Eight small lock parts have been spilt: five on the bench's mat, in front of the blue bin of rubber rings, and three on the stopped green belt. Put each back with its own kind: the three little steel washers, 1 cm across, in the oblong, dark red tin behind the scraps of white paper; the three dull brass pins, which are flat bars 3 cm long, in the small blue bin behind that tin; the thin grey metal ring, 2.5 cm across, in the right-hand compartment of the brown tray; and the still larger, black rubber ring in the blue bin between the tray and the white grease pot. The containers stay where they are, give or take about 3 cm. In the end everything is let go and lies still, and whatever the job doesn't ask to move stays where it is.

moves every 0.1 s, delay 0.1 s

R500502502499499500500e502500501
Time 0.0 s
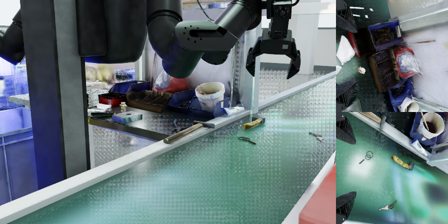C513 R582531496511583555596504474093e511506428 L411527630572558539549499413092e370509523

R499508508498496500500e506501502
R498516516496492500500e512501505
R497525522493489500500e518501508
R495531526491486500500e523501510
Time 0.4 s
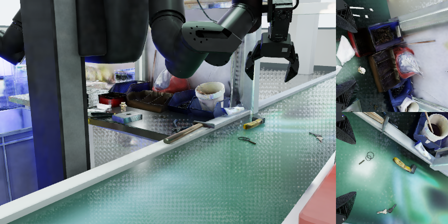C513 R581535500508585551598503481093e514506429 L411527630572558539549499413092e370509523

R493537528489483499500e525500511
R491541525487481498500e526498512
R489544521485480498500e527497512
R489545514483479497500e526496512
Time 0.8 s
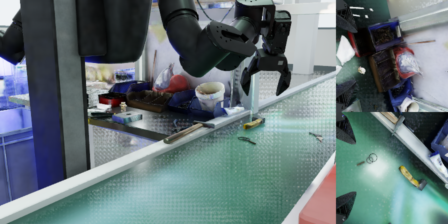C513 R579550510498593537600500505093e524505432 L411527630572558539549499413092e370509523

R490544507483479495500e524495511
R492541500483481495500e521494509
R494536494484483495500e519494508
R497529491487485496500e515494506
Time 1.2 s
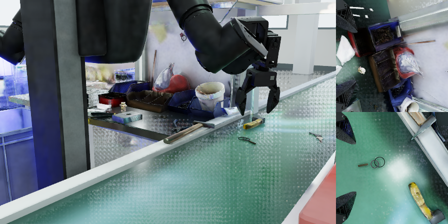C513 R576567512497599513595499532093e533503436 L411527630572558539549499413092e370509523

R499522491490489497500e511495504
R501513493494494498500e507497503
R501505498497497499500e503499502
hold
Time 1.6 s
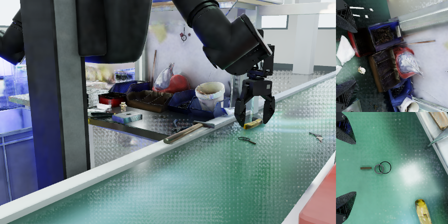C513 R575574509499600500590500545093e537502437 L411527630572558539549499413092e370509523

hold
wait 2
L502501500e500501501
L510502501501503500500e502503504
L521505503501507500500e504505509
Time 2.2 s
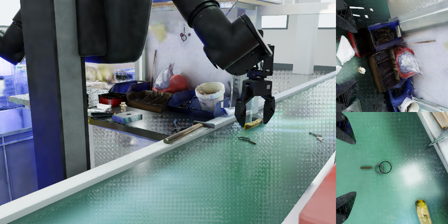C513 R576574509500600500589500545093e537502438 L411527630572558539548500412092e370509524

L533508504502510499500e506508514
L543509504503513499500e508510517
L553511501503516499500e510511521
L561511499504519500500e512512525
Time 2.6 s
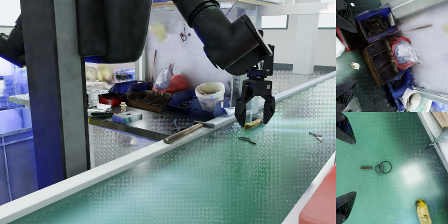C513 R576574509500600500589500545093e537502438 L425531630577557530535503406092e373512529

L568512495505522501500e514512528
L574512489506524503500e516512530
L577513483506527504500e517510532
L578513476508529505500e518509534
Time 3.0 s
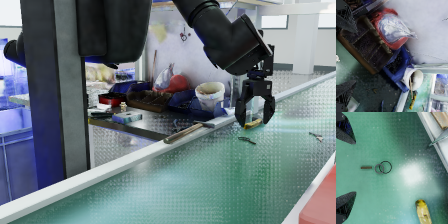C513 R576574509500600500589500545093e537502438 L451536626581558510504511401092e379516539

L574515471510531507500e519507533
L570517464511532509500e520505534
L563520461512533510500e520503534
L554523458513533512500e519501533
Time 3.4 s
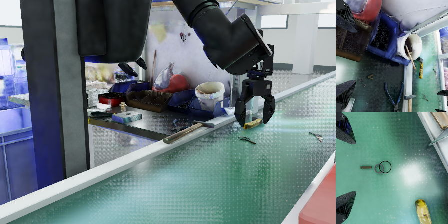C513 R576574509500600500589500545093e537502438 L479543613573567486460524411092e387519552

L543526458514533514500e519499532
L532528459515533515500e518497530
L521530464516531515500e516496528
L511532470516530516500e514495526
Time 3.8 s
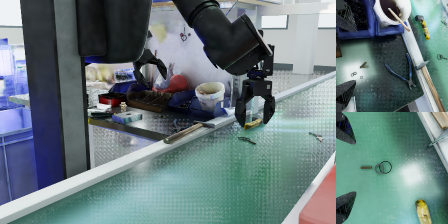C513 R576574509500600500589500545093e537502438 L493554597548584474421528445092e395519564

L503532476516529516500e513494524
L496530483516526516500e511494522
L491528489515523515500e509493519
L489524494514521513500e507494517
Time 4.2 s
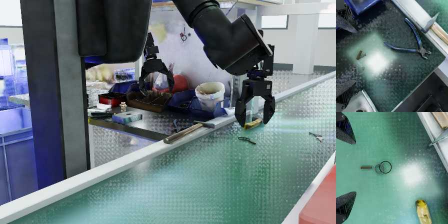C513 R576574509500600500589500545093e537502438 L494566589520597483403517486092e400517573

L487521498512517512500e506494514
L488516501510513510500e505495511
L490511502507510508500e504496508
L494506502504506505500e502497505
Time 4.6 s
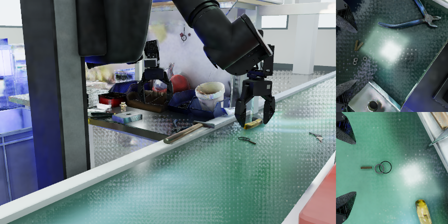C513 R576574509500600500589500545093e537502438 L489574588503600497401503510092e403515577

L497503502502502502500e500499503
L499501501
hold
hold
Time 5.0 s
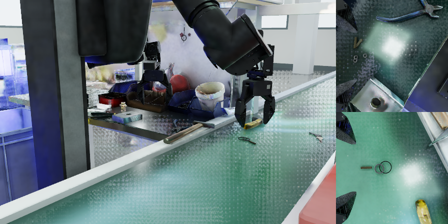C513 R576574509500600500589500545093e537502438 L488575589500600500401500513092e403514579

hold
R499504500500500500460 L500504501500500500460
R499508500500500500460 L500507501500500500460
R499510500500500500460 L499510501500500500460
R499509500500499500460e506495499 L500509501500500500460e497494511
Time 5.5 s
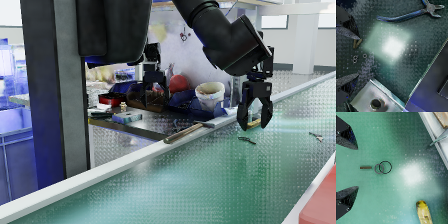C513 R576576509500600499589500545066e537502438 L488576589500600500401500513063e403514579

R499506501501500500460e508493498 L499507500500500501467e497492513
R500504500500500500471 L498505502501501501477
R499505501500499500483 L499506501500501500489
R499506501500499500493 L499506501
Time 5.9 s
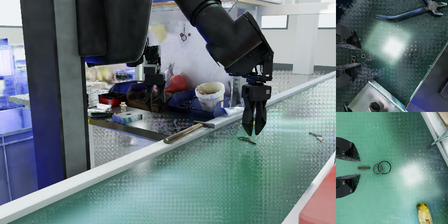C513 R576579509500600500589500546023e539501437 L488579589500600500401500513026e403512582

R499506500 L499506501
R499506501 L500506500e499494510
R499505501e504497500 L500505500e499493511
R498504501e505496500 L498504502
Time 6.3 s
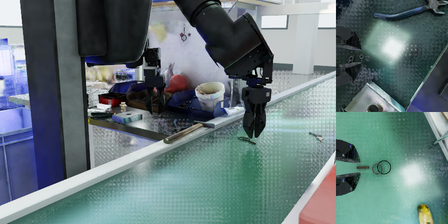C513 R576581509500600500589500546019e538501438 L489581589501600500401501513024e403511583

R500503500 L499504500
R499504501 L499504500
R500504500 L500504500
R499504501 L500503500e500495508
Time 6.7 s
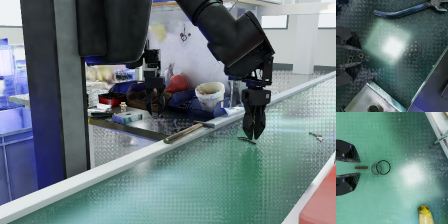C513 R576582509500600499589500547019e540500438 L488582590500600500401500513024e403510585

R499503501 L500503500e500494509
R498503501 L499502501
R499503501 L499502499
R499504501 L499503500
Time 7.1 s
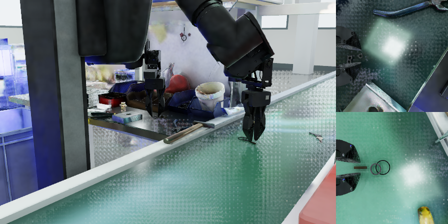C513 R576583509500600499589500547019e539501438 L488583589500600500401500514024e403509587

R499504501 L499503500
R499504501 L499503500e500495506
R499502501 L500503500e500495508
R499502501 L499502502
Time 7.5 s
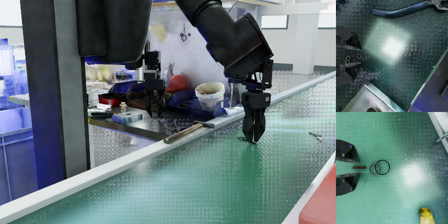C513 R576585509500600499589500547019e539501438 L489584589500600500401500513024e403508588

R499503501 L499503500
R498503501 L499502500
R498502501
R498502500
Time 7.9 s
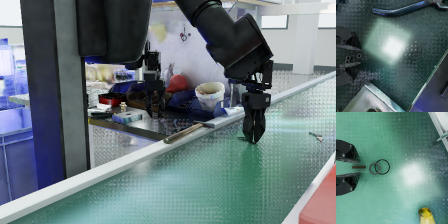C513 R576585509500600500589500547019e539501439 L488585590500600500401500514024e403508588

R498502500
R498502500
R498502500
R498501500
R498501500
R498502500
R498502500
R498502500
R498502500
R498501500
R498501500
R498502500
R498502500 L500502500
R498502500 L500503500
R498501500 L500502500
R498501500 L500502500
R498502500 L500502500
R498502500 L500502500
R498502500 L500502500
R498501500 L500502500
R498501500 L500502500
R498502500 L499502500
R498502500 L499502500
R498501500 L500502500
R498501500 L500502500
R498502500 L500502500
R498502500 L499502500
R497501500 L499501499
R495501499
R496501499500500500482 L499501499500500500476
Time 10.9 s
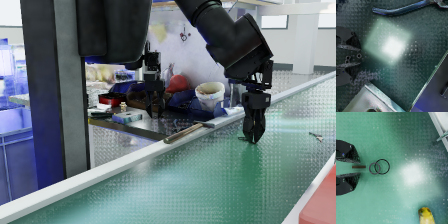C513 R576585509500600500589500546018e539501439 L488585590500600500401500514024e403508589

R496501499500500501482 L499501499500500500476
R497501499500500501488 L498501499500500501484
R497501499 L498501500500500501492
R497501499 L498501500500500501492
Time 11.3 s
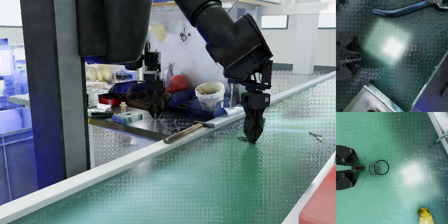C513 R575585509500600500588500547005e539501438 L489585590501600500401501514009e403508588

R498501499 L498501500500500500491
R498498499 L498497500
R498496499 L499493500
R499494500 L501490500
R502492501 L504487500
R503492501 L504486501e500492510
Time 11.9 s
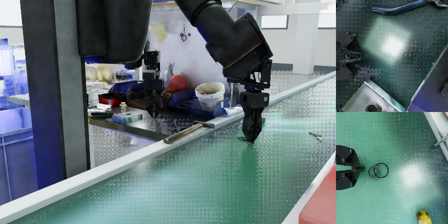C513 R574584509499600500588501547005e539501438 L487584589499600500401499514009e402507589

R504492501 L504486501e500491511
R503491500 L504487503
R503490500 L503487501
R503493501 L503491501
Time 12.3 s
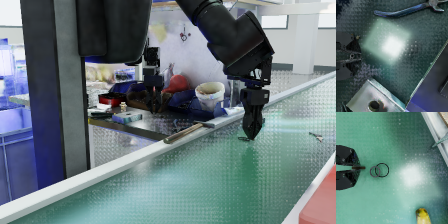C513 R574581509499600500588501547005e539500437 L487580589499600500401499514009e402505591

R503496501e505495499 L504494501
R503497501e505496499 L504496501
R503497502 L504496501
R502498502 L504496501
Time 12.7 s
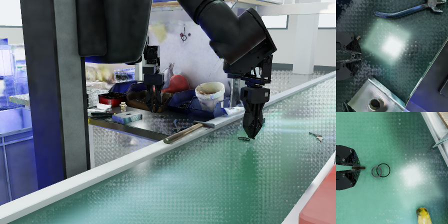C513 R574580508499600499589501547005e541499437 L487579589499600500401499514009e402505592

R502498502 L504496501
R502498502 L503497501
R502499501 L502499500
hold
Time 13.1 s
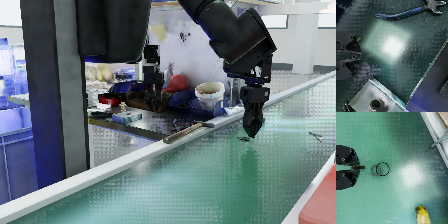C513 R574580509499600500589501547005e541499437 L488578589500600500401500514009e402505592

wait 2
L499500505501501500491e500497503
L493500520504504501491e497488512
L482501542508508503492e492476524
L469500563511510505491e486463532
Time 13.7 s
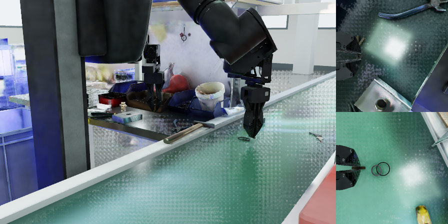C513 R575580509500600500588500547005e541499437 L487577594501600503402500518009e401501595

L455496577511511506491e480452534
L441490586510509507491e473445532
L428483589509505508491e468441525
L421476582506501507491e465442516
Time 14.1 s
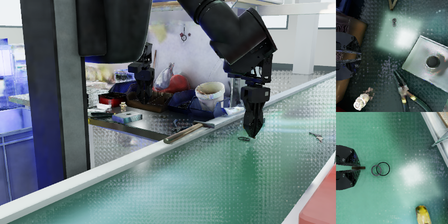C513 R575580509500600500588500547005e541499437 L471575624496599516406491532009e393483607

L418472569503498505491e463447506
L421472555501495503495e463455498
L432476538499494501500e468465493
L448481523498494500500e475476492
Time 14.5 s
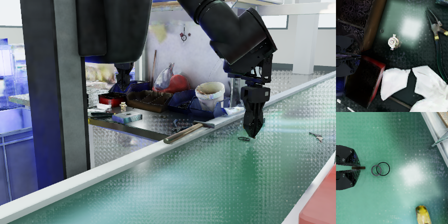C513 R575580509500600500588500547005e541499437 L443564649492598519406486530000e380464611

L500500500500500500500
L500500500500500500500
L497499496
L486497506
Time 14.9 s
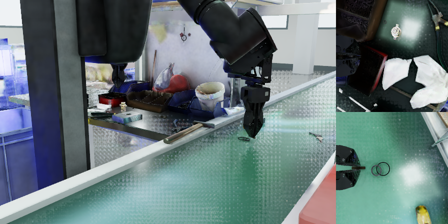C513 R575580509500600500588500547005e541499437 L437562652492598517405487529000e376460610

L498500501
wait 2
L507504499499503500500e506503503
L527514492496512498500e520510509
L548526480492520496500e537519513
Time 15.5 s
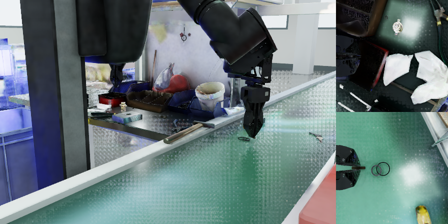C513 R575580509500600500588500547005e541499437 L438563652493598516406488532000e378460611

L555532468488523496500e546525513
L549531462487521497500e545526509
L532521471491513498500e532519504
L513510487496505500500e514509501
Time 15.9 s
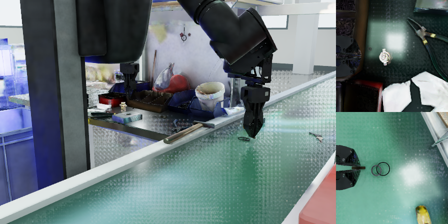C513 R575580509500600500588500547005e541499437 L457574639500600502419499559000e392468614

L501503498
hold
hold
hold
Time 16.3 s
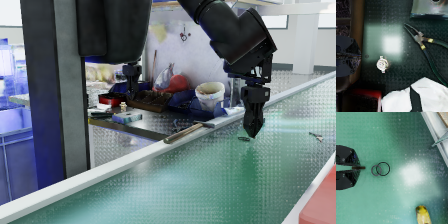C513 R575580509500600500588500547005e540500438 L459575637500600500421500561000e395470614

R473493522505501509496e497508509
R413467570514500530496e492523531
R369431605521495545496e489533553
R419445572515494527496e494521538
R454457542510494515496e497511526
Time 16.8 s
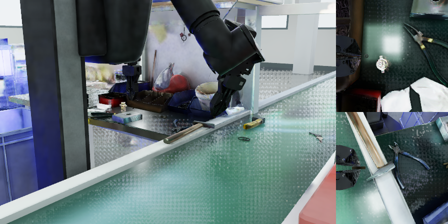C513 R541565535460590517582526551005e538507449 L458575637500600500421500561000e395470614

R475477518505497509496e498505512
R488488510503499504496
hold
hold
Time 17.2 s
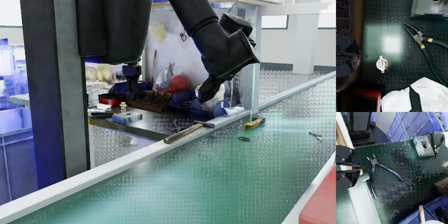C513 R533557543450584522577531556005e538509454 L458575637500600500421500561000e395470614

hold
hold
R498501503e499501502
R492506507499499500496e498503508
R484513512498498501496e496506516
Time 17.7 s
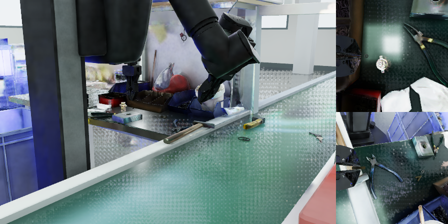C513 R532557543450584521577531556005e538510455 L458575637500600500421500561000e395470614

R476518517497498501496e494508523
R469522522496497500496e492510530
R462524525495494499496e491509538
R458525527495492497496e490508543
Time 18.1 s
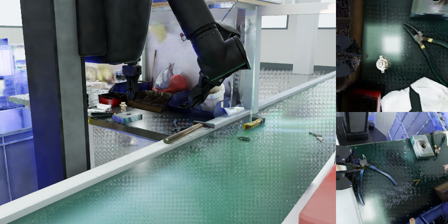C513 R522565551449585516575534557005e535513465 L458575637500600500421500561000e395470614

R457524528495491494496e489505546
R458523527495489491496e489502549
R462521526496488488496e488498549
R468518524498487485496e488495548
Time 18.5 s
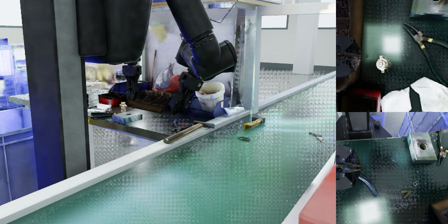C513 R506574563456590503570532564005e532514483 L458575637500600500421500561000e395470614

R476514523499487483496e488492545
R484511523501488482496e488490542
R491508522502489481496e489489537
R498505520503490482496e490489532
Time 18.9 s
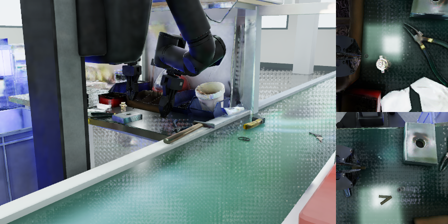C513 R497579572479598497564517575005e528512501 L458575637500600500421500561000e395470614

R501502518503491485496e492490525
R504500514503494488496e494492518
R503500509502496492496e496495511
R502500504501498496496e499498505
